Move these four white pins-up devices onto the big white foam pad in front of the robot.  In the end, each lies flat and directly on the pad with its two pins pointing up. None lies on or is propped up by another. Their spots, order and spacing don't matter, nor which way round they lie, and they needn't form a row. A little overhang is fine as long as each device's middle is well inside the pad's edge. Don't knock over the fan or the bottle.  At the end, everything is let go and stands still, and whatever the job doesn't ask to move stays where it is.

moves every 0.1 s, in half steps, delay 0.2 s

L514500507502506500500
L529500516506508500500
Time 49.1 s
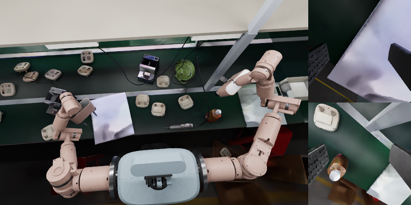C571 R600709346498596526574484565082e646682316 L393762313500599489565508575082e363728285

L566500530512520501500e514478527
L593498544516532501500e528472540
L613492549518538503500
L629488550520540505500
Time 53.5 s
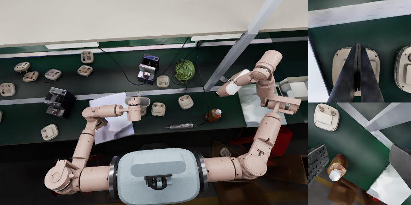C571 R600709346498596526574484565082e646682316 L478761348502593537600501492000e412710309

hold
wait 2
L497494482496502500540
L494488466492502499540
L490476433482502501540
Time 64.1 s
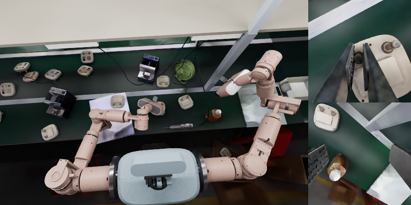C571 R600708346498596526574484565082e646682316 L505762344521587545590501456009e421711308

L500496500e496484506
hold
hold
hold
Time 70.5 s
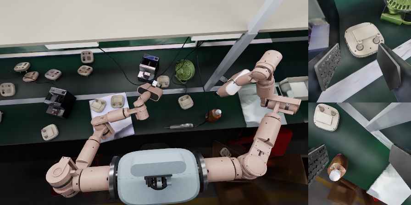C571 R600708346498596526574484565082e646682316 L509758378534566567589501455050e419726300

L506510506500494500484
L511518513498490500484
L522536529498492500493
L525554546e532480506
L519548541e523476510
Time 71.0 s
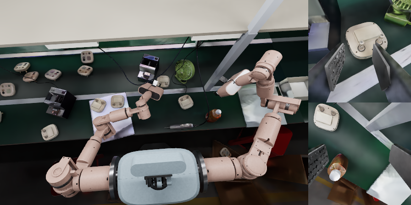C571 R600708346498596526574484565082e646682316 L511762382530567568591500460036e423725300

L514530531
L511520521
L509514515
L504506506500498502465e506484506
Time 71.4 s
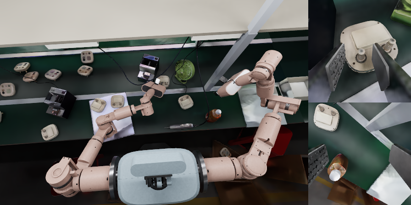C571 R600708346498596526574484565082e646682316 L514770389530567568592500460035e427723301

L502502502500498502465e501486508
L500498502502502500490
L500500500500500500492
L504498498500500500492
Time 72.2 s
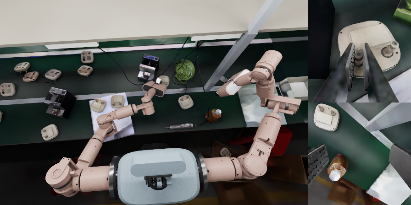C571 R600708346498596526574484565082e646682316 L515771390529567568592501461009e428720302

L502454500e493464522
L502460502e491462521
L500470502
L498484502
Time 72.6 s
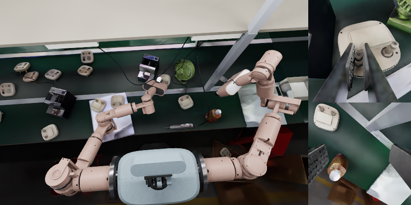C571 R600708346498596526574484565082e646682316 L516763389530567568592500460009e428716304

L500494500
hold
hold
hold
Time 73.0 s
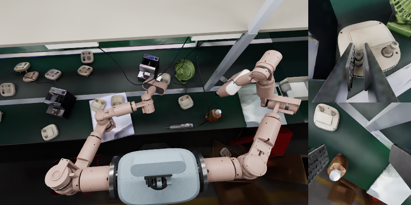C571 R600708346498596526574484565082e646682316 L515761389529567568592501460009e425714306

L497496488500508500492
L494494474500516500492
L478490442498534500492
L469486416496548500492
L444480402496556498492
L427478393498560498492e332478491
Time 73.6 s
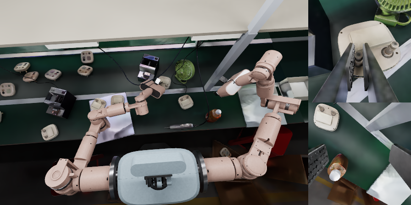C571 R600708346498596526574484565082e646682316 L513758377544568558579501439009e409714306

L400476403498550498492
L389476417500542500492
L376476428500534500492
L376474432498528498492
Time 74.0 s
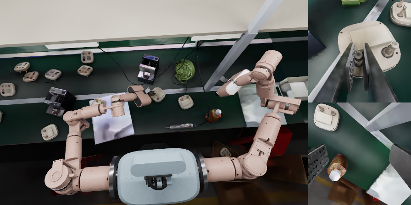C571 R600708346498596526574484565082e646682316 L496754355564568535547501412009e378711302

L374480438498524498492e387492425
L372484438498522498492e399504415
L374490438496518498492
L372494438496514500492
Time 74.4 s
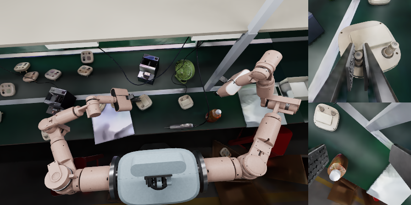C571 R600708346498596526574484565082e646682316 L471749341571567520526501403009e354706288

L372502440498512500492
L372508440498510500492e436512396
L370514440496506500492e447514390
L374520438496506500492
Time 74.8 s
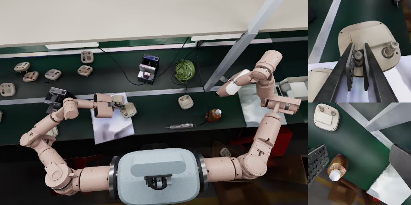C571 R600708346498596526574484565082e646682316 L445749328573567511514501401009e337705268

L374526438
L374532440498500500492
L385540445
L393546447e483486419
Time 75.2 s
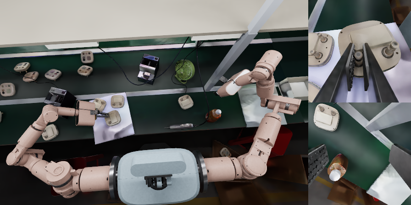C571 R600708346498596526574484565082e646682316 L419753315574567508509502400009e329704247

L432548466e493502451
L469550482
L493538492
L498528496
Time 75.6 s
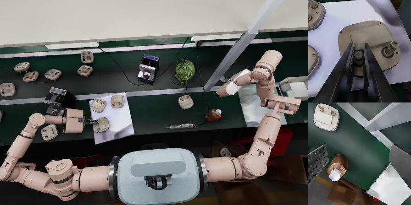C571 R600708346498596526574484565082e646682316 L404763308573567508510501401009e326702234

L500512500500502500524
L500504500500502500524
L502500500500500500511
hold
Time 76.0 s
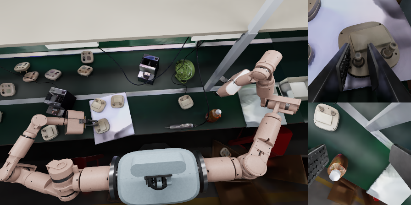C571 R600708346498596526574484565082e646682316 L403766308574567508510500401032e326703234

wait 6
L488490497
L476480496
L470466500
L470456504500500498500
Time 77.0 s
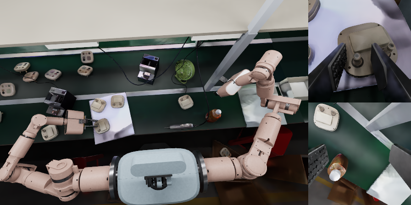C571 R600708346498596526574484565082e646682316 L402764307574567507510500400032e326703234

L511462517500502496540
L552472529498504494540
L594478540501506492525
L617482546500504494510
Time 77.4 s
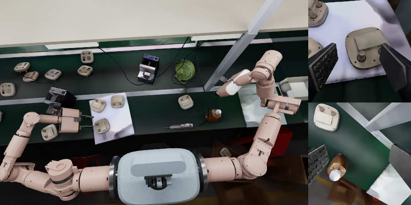C571 R600708346498596526574484565082e646682316 L403757310575565506509499400072e327703238

L629486544500504494500
L629488544500506494500e548556593
L633490545500506496500e560556598
L635488545500506496500
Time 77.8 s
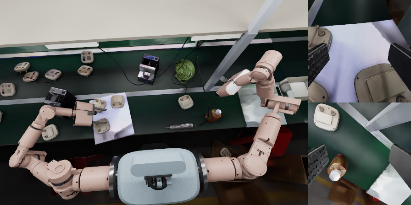C571 R600708346498596526574484565082e646682316 L427755320578563504508497400082e333711254

L634490541500506496500
L634492541
L632494538
L636492537e595526584
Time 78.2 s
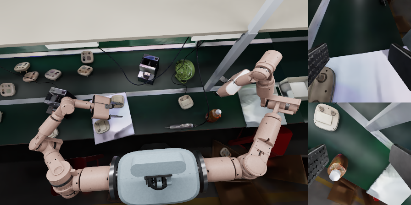C571 R600708346498596526574484565082e646682316 L454753329579561502506496400082e347719273

L636494539e603524579
L636496535500502498500
L638498533
L638498531500498498500
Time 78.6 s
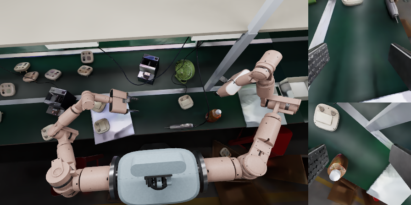C571 R600708346498596526574484565082e646682316 L481753338579561502506496400082e366722290

L638502529502494498500
L635506527504494500500
L637510523504492500500
L637512521504488498500e615514513
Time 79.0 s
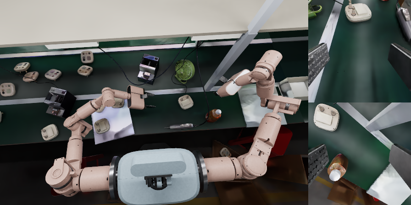C571 R600708346498596526574484565082e646682316 L509754345579560506510497401082e388722300

L627514516506488496500e610520501
L620514512506488494500
L586510505504492496500
L554506501502496498500
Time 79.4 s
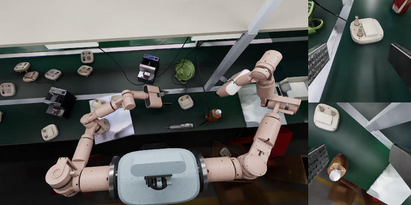C571 R600708346498596526574484565082e646682316 L535756350580558517521500402082e407723303

L526502500
L508500499
hold
hold
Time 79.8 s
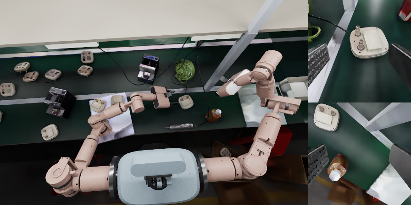C571 R600708346498596526574484565082e646682316 L541757351580558519523501403082e415724302

hold
L510508501500498500460
L520518501500496502460
L544536503500496502476
L560548508500496500488
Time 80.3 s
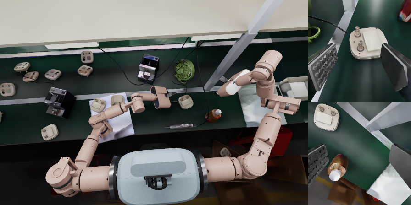C571 R600708346498596526574484565082e646682316 L543759351579558520524501403046e418724301

L552540507500498500494e548486499
L540528507e536478504
L526520508
L520512503
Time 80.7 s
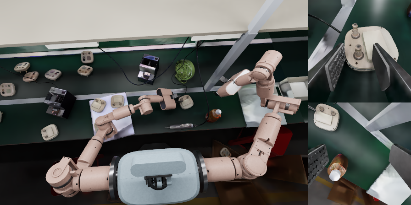C571 R600708346498596526574484565082e646682316 L553767353578558522526500404036e426724300

L512504499500500500465
L504502498500500500465e502492504
L500500500500500500490e498492506
L498500500500502500492
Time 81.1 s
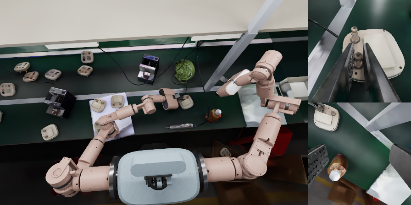C571 R600708346498596526574484565082e646682316 L557769353579558522526501403009e430722300

L498500502500500500492
L500500502500500500492
hold
hold
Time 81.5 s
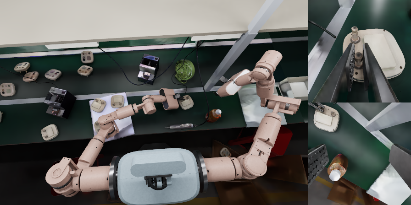C571 R600708346498596526574484565082e646682316 L557769353579558521526500403009e430722301

L498498500
L498498498
L484496495
L468494492
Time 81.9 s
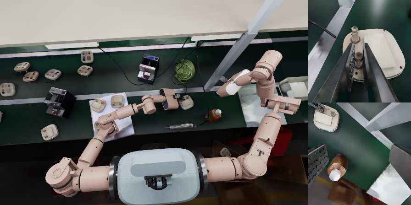C571 R600708346498596526574484565082e646682316 L556769353579558521525501403009e428722301

L462492496e453494513
L464490498e457488515
L478476503
L492462503
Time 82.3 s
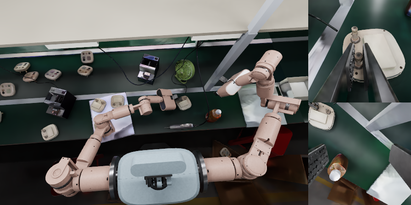C571 R600708346498596526574484565082e646682316 L550767351579558521525500403009e423721303

L500460502
L500466500
L500482500
L500494500e498488506
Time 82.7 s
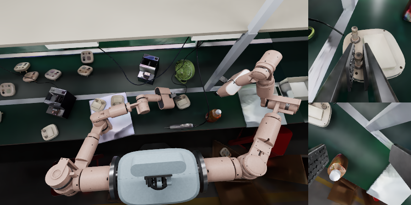C571 R600708346498596526574484565082e646682316 L549760351578558521525500403009e420718305

Le498490506
hold
hold
hold
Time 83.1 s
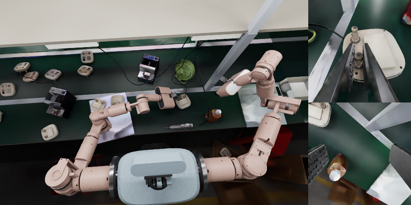C571 R600708346498596526574484565082e646682316 L549759351579558521525501403009e419717306

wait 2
L484496495
L471494490500504500492
L433492480500510500492
L404490468498514500492
L380488464498514500492
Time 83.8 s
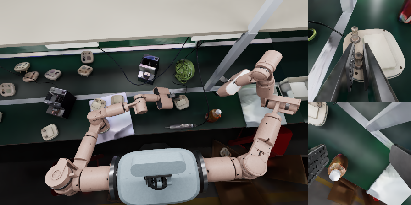C571 R600708346498596526574484565082e646682316 L543758348580558518521501402009e411717306

L370488464498514500492
L366490463500512502492
L364490463500510500492
L364492463500510500492
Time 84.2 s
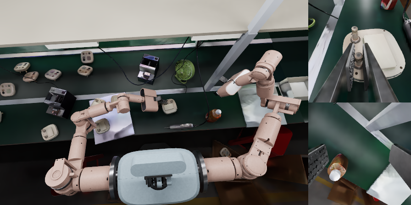C571 R600708346498596526574484565082e646682316 L517755339581558508510501400009e387717302

L366492461498510500492
L368494462498510500492e406514434
L366496459498508500492e412518426
L368502458496506500492
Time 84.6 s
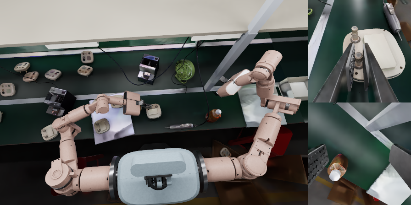C571 R600708346498596526574484565082e646682316 L490753331582558501500502400009e365717292

L366506457498506500492
L367514455498506502492
L371518456498506502492e439508414
L384526461498504500492e453514419
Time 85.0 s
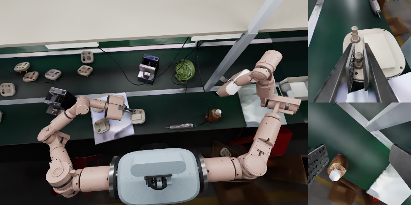C571 R600708346498596526574484565082e646682316 L463754321581558495493501400009e349718276

L398536463496504500492
L437542478
L473546490
L492536496
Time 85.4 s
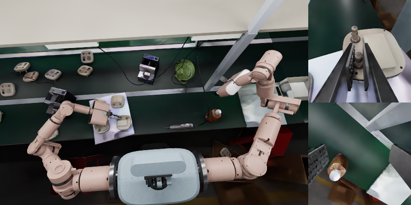C571 R600708346498596526574484565082e646682316 L442761315581559492490500401009e341720263

L496526498
L500512498500500500524
L500504500500500500524
L500500500500500500511
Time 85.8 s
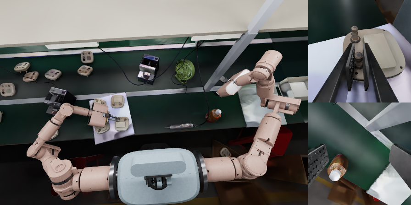C571 R600708346498596526574484565082e646682316 L441766314581558492490500400021e340721260

hold
hold
hold
hold
